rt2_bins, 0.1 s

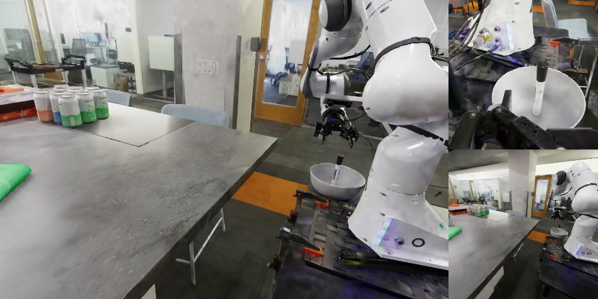R 127 -309 27, -20 92 -34, 98 22 0, 88. Camera 151 626 355, 37 -84 -40, -91 -42 5

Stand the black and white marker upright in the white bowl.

1 128 128 128 128 128 128 2
